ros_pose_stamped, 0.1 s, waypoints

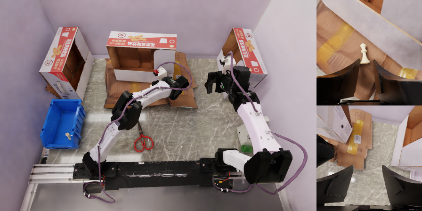R 343 -279 238, 85 19 -48, 21 -98 0, 83. L 413 -6 90, 73 47 -51, 54 -84 0, 39. Camera -191 45 943, 50 -6 -86, -5 -100 4
right_pose: {position: {x: 0.3428, y: -0.2786, z: 0.2381}, orientation: {x: -0.857, y: -0.091, z: -0.505, w: 0.055}}
right_gripper: {position: 0.0832}
left_pose: {position: {x: 0.4128, y: -0.0058, z: 0.0895}, orientation: {x: -0.834, y: -0.242, z: -0.476, w: 0.141}}
left_gripper: {position: 0.0393}

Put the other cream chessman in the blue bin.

right_pose: {position: {x: 0.3421, y: -0.2787, z: 0.2387}, orientation: {x: -0.857, y: -0.084, z: -0.506, w: 0.058}}
left_pose: {position: {x: 0.4118, y: -0.0068, z: 0.0886}, orientation: {x: -0.835, y: -0.237, z: -0.474, w: 0.149}}
left_gripper: {position: 0.0066}
